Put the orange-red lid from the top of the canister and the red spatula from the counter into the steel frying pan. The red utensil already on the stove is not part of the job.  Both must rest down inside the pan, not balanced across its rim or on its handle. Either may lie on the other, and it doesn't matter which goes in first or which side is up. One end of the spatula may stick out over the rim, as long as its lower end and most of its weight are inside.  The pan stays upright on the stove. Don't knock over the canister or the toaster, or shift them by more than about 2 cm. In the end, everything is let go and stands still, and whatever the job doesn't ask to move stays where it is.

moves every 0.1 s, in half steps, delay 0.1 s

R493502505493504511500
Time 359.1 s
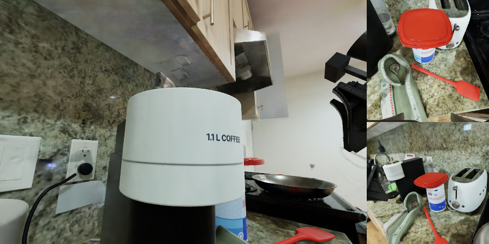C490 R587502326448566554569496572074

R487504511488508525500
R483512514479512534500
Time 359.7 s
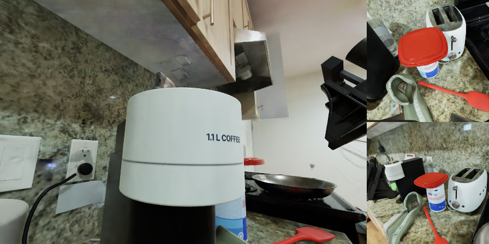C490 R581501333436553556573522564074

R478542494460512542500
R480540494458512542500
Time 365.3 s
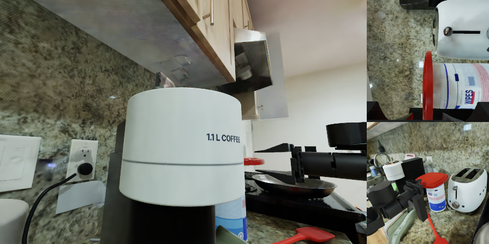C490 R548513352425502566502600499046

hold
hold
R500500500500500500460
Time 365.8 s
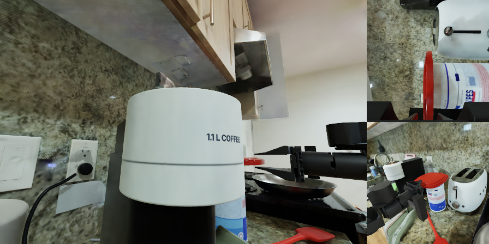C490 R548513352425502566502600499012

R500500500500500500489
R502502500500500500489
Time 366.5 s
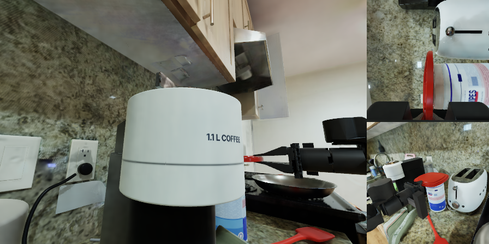C490 R548509352425507565505600495011

R545382512509510507490
R568408527511518507491
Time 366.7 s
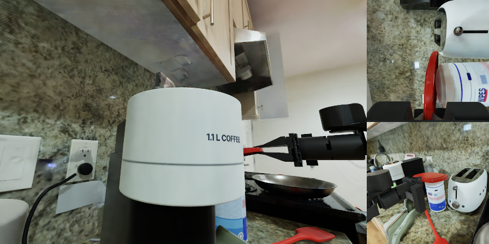C490 R548501351425507566505600496010

R583442538508522505491
R592462547504524502491
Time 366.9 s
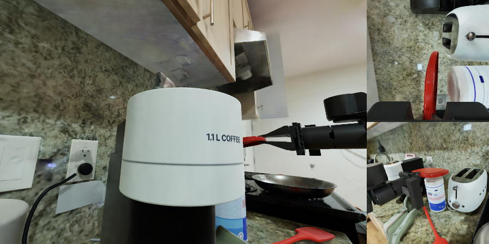C490 R554497355429506570504600496010

R594470543504524502491
R597476540504524502491
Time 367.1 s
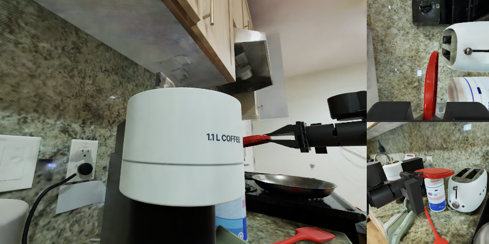C490 R560495360433506574504600496010

R570484521504518500491
R570498521500518500491
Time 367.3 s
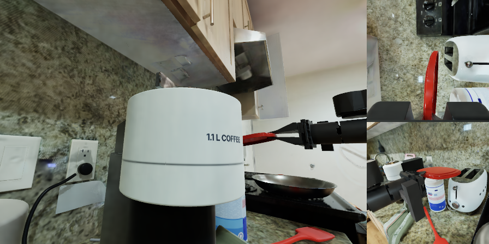C490 R566494363438504578503600497010

R576506524498518498491
R593508531496522498491
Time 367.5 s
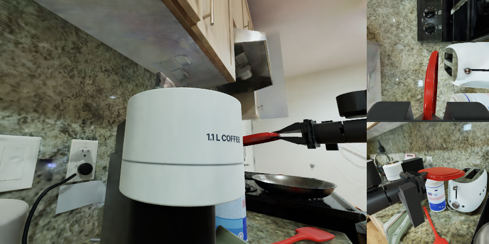C490 R570495365441506580504600496010

R574502521500518498491
R571498517500516500491
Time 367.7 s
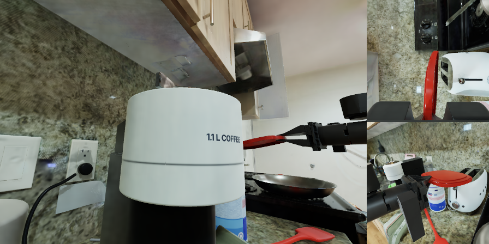C490 R577496369446507584504600494010

R574502519498516500491
R588508529498520498491
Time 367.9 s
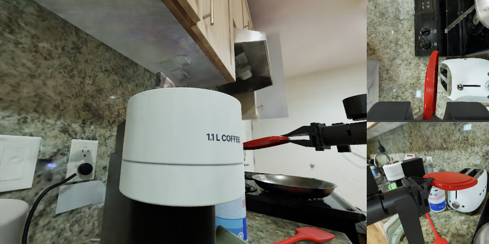C490 R581496371449508586504600493010

R569506517498516500491
R565508514498514498491
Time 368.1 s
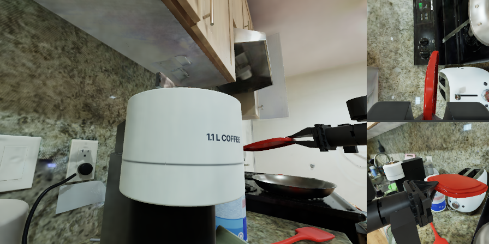C490 R588496375455509589504600492010

R570514519496516498491
R588516527496520498491
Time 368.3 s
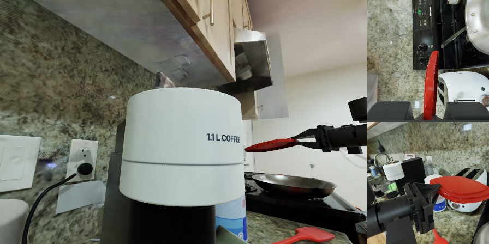C490 R591497377458510590505599491010

R569512519496516498491
R565518518494514497491
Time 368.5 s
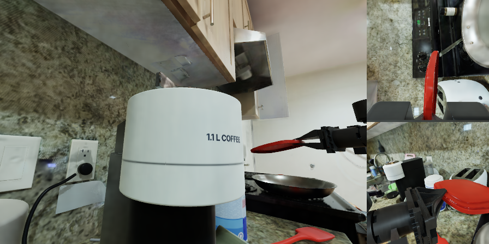C490 R598498380463511592504599490010

R568522523494516497491
R583522532494520497491
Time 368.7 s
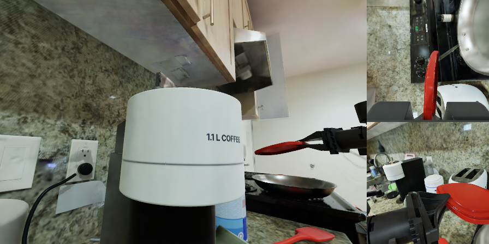C490 R602499381466513593504599488010

R564522526494516497491
R563526530492516497491
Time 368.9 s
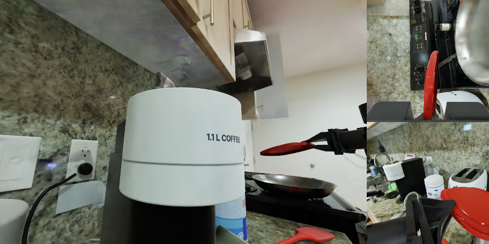C490 R608501383472515595504599486010

R563522532494516497491
R571516535496518498491
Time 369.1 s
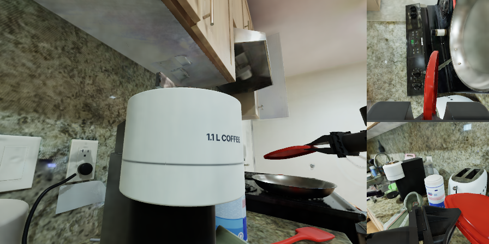C490 R612504385475518595505598483010

R565508534498516498491
R544498524500512498491
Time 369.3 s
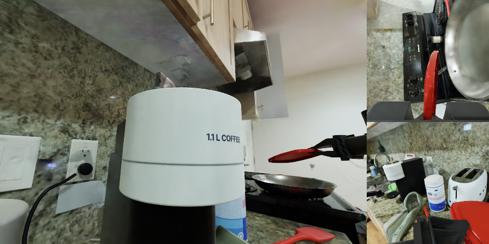C490 R617506388479519596504598481010

R538496522500510498491
R534498519500508498491
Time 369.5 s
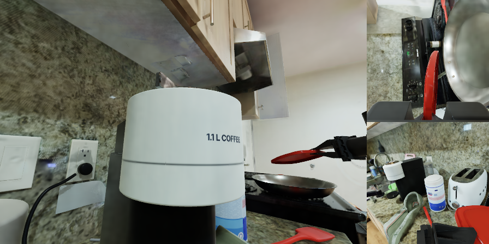C490 R619506389481520596504598480010

R538498520502510498491
R536500518500508498491
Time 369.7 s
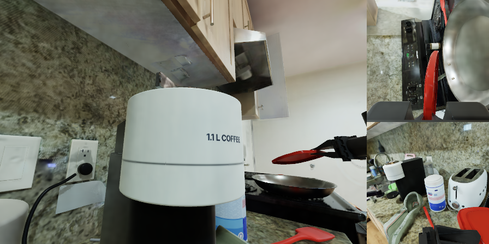C490 R621506390483521596504598480010

R532498517500508498491
R530496517502508500491
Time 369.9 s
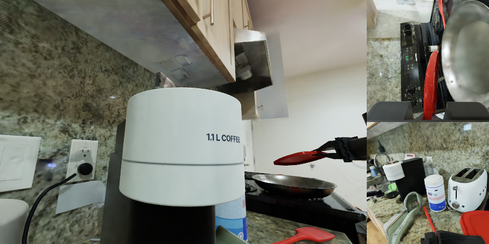C490 R622507391484522596504598479010

R531496515502508500491
R531498515502508500491
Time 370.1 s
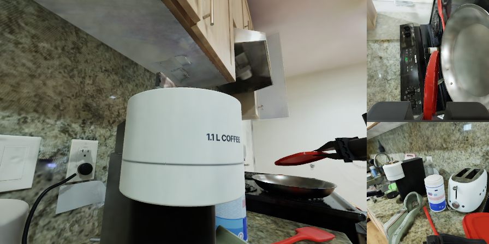C490 R623508391485522596504598478010

R527492513502506500491
R521490512
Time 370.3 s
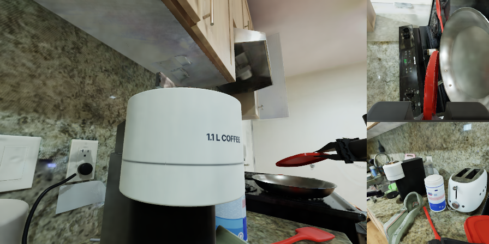C490 R625508392486523596504597478010

R517488510
R515490508
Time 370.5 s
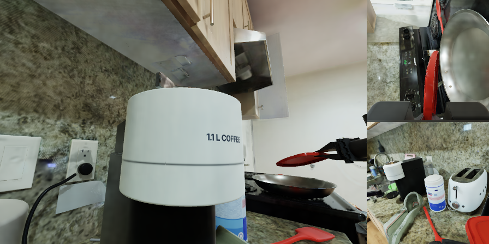C490 R625508392486522597504598478010

R515492508
R515492508
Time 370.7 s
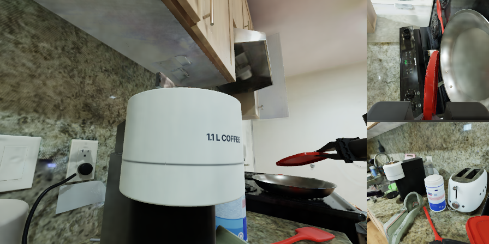C490 R625508392487522597504598478010

R512494505
R506498503
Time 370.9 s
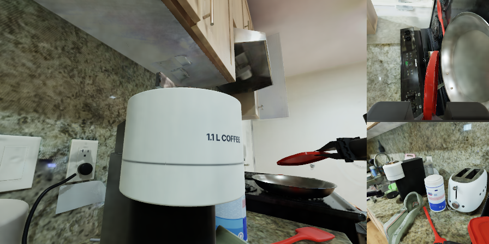C490 R627507393488521597504598479010

hold
hold
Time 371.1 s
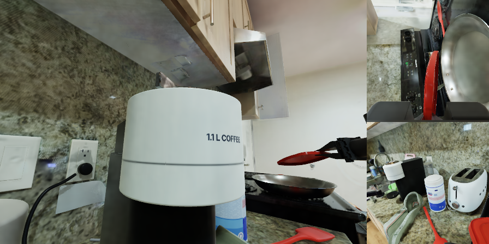C490 R627507393488522597504598479010

hold
hold
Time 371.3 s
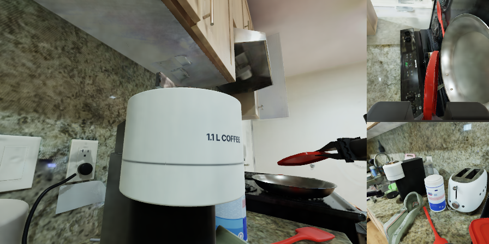C490 R627507393488522597504598479010

hold
R498510522498500500491
R496524546492500497491
R494540564488502497491
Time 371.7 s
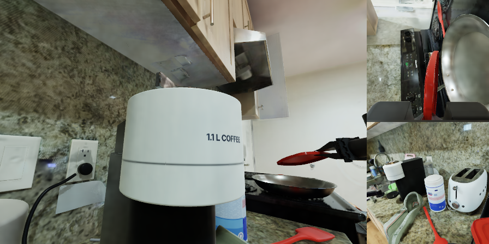C490 R627508397488522597504598478010

R493550568484502496491
R493542554488502497491
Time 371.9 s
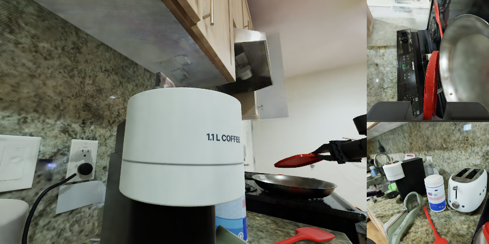C490 R627512402489527596504596474010

R493540556488502497491
R490536557488502497491
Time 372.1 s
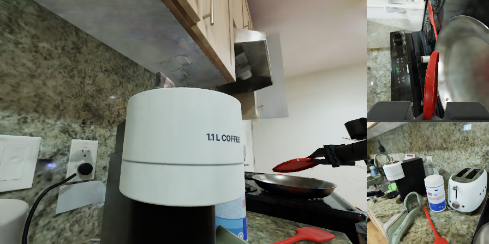C490 R627515407489530595504595470010

R491532551490500497491
R488538539492500497491
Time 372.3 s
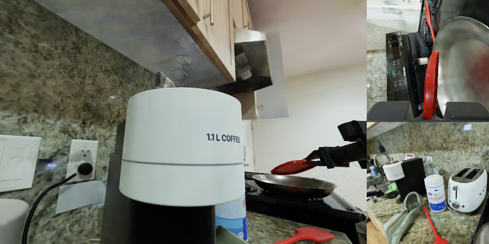C490 R628518412490533594504595468010

R487538529494500497491
R486540525494500497491
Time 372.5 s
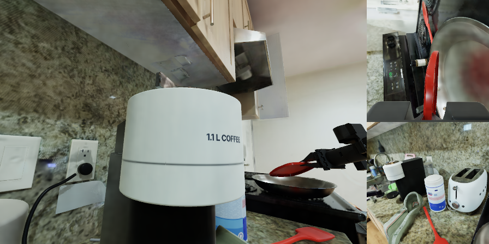C490 R628520415490534594504594467010

R486536521494500497491
R485530515
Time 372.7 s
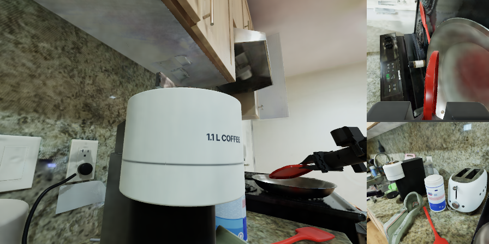C490 R628523417491535593504594465010

R483524508
R481524506
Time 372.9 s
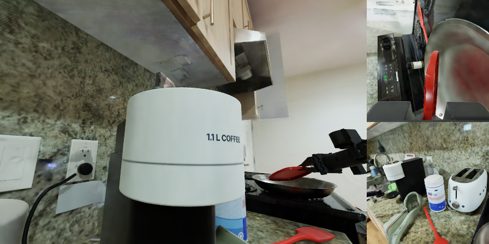C490 R628525418491536593504593465010

R481522506
R481522506
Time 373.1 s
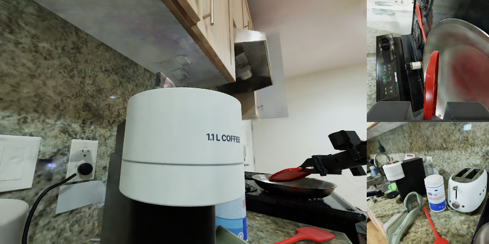C490 R628526419491536593504593464010

R481522506
R482516504
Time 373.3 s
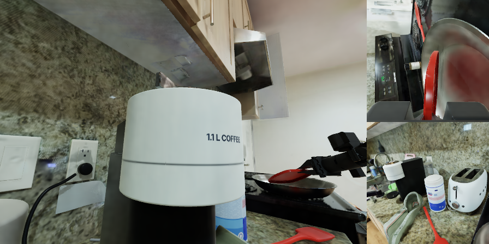C490 R628528419491536593504593464010

R482512502
R482506500
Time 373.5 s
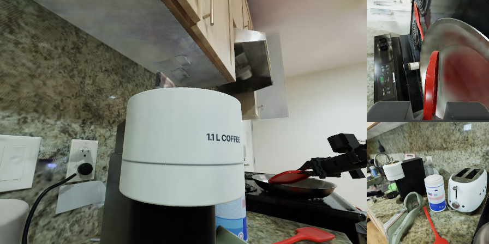C490 R628528419491536593504593464010

R482504500
R482506500
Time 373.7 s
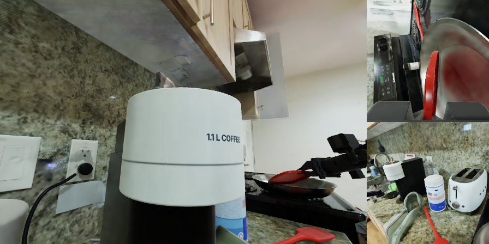C490 R628528419491536593504593464010

R482506498
R484506498
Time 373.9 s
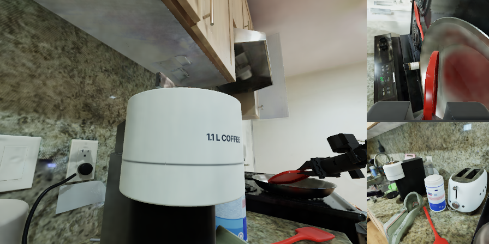C490 R627528419491536593505593464010

R492506499
R500504500
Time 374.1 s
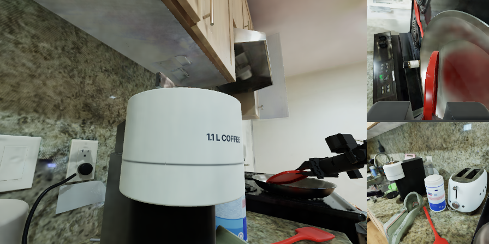C490 R625529419490536593505593464010

R504504500
hold
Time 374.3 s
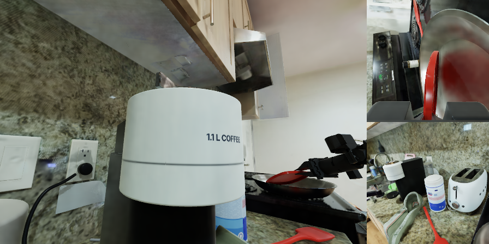C490 R625529419491536593505593464010

hold
hold
R502510500486500499535
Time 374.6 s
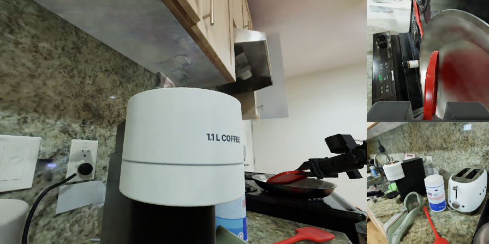C490 R625529419491536593505593464010

R502518500472500495535
R502522500462500494530
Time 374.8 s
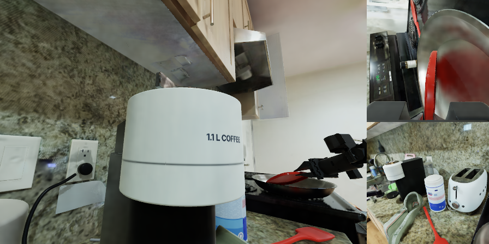C490 R626531419491544589506590456036

R502520500460500494508
R502520502460500494500
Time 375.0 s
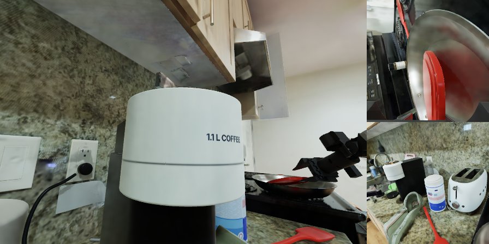C490 R626533417492556582507583444045

R500520504460500494500
R500522504460500494500
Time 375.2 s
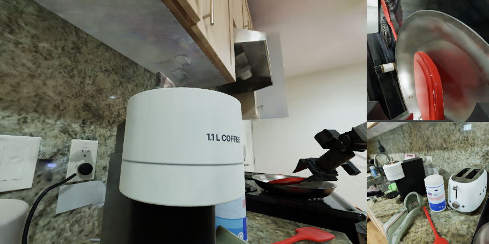C490 R626534417493567574508574433045

R500522502461498492500
R500502482474498495500
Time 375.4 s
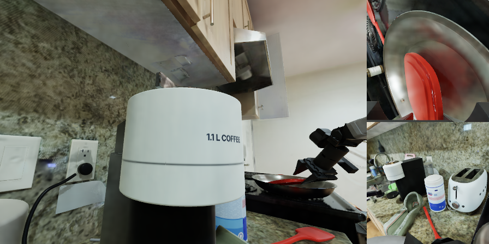C490 R627536416494577564510564424045

R502480464488498497500
R504448438
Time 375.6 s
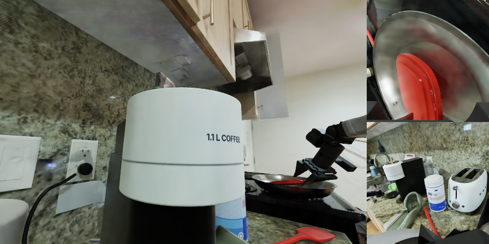C490 R627537415494580560510560421045

R506414418
R488386400498498496500
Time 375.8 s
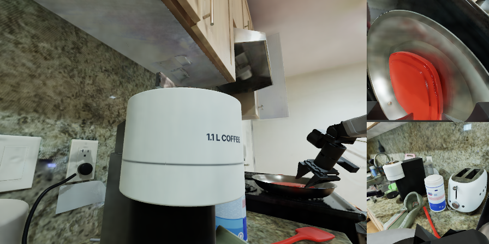C490 R627537409494583556511556418045

R468372396501496492500
R447406404495494487500
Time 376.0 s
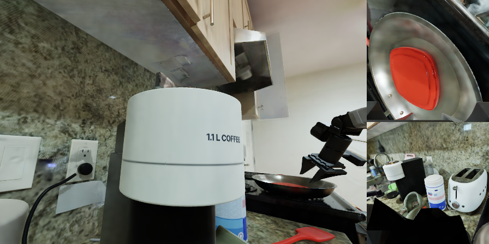C490 R626526402496583556512556418045

R432450413489494487500
R433486423483496484500
